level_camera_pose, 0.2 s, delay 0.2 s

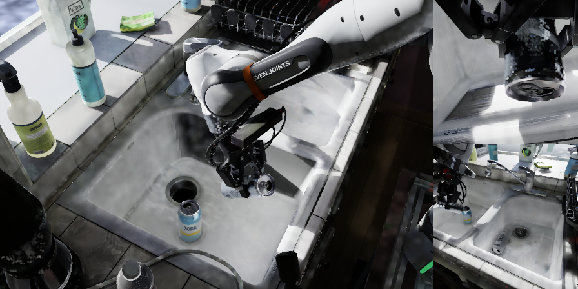R 87 823 585, 35 83 -43, 69 8 72, 56. Camera 847, 0 75 66, 100 0 0
R522706396535583457569508572056

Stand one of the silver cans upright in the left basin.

R518727373551550430580501560056
